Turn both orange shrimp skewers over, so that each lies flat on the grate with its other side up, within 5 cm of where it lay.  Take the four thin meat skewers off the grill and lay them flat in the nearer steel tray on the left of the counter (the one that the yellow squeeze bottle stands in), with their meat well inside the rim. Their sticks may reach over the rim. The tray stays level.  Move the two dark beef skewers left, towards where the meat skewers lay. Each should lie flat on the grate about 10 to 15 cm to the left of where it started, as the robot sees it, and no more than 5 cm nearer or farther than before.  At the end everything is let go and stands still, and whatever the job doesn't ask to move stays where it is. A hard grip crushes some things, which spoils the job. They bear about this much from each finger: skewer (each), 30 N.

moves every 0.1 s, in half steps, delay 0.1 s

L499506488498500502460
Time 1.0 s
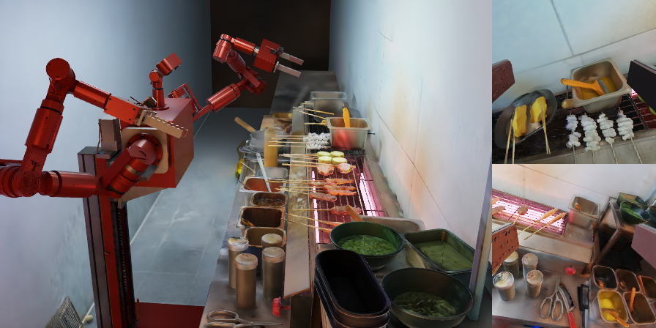C520 R462591567592538488499473404094e374609532 L555589777593535492481529406094e503605827

R500500496 L500510480498498502460
R500500496 L501522454497498506460
L501532432493498509472
L501542411491496511485
L499548398489494513495e538496401
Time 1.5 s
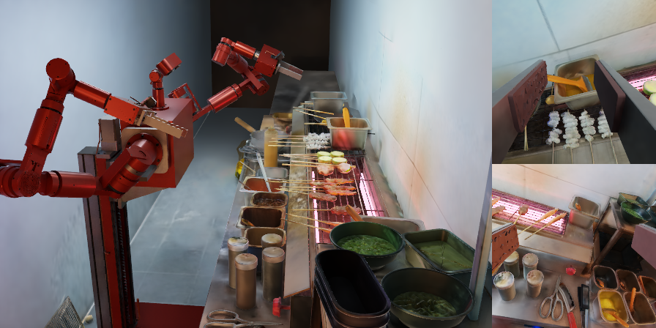C520 R462591567592538488499473404094e374609532 L555596762591541492482521404035e508603816

L499550392489496513500e535502396
L499552392489496513500
L499552392490496515500
L500552389490496515500
L499550392489496513500
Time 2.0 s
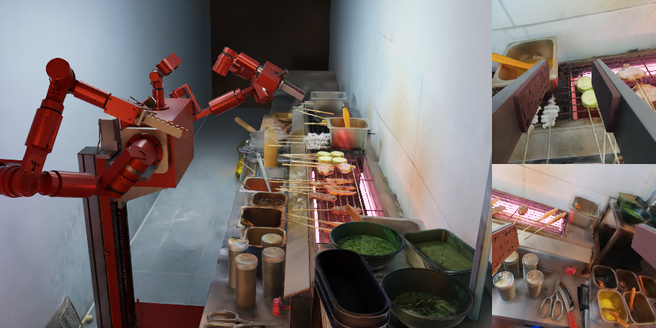C520 R462591567592538488499473404094e374609532 L554610732585552491484508402034e514604790

L498552390489496513500
L499550392489496513500
L500550389489496513500
L500552389489496513500
L499552394489496513500
